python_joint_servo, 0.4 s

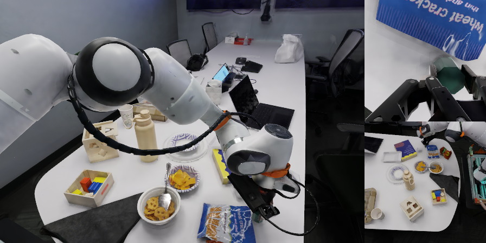R joints -14 65 -31 -85 43 138 -18, 515 -443 33, -1 0 -100, 73 69 -1, 38. Camera 36 -407 677, 76 38 -53, 42 -91 -4
arm.servo_j([-0.252, 1.139, -0.534, -1.485, 0.757, 2.416, -0.307])
arm.gripper.move(0.038)

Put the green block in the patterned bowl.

arm.servo_j([-0.253, 1.126, -0.532, -1.491, 0.765, 2.419, -0.309])
arm.gripper.move(0.000)
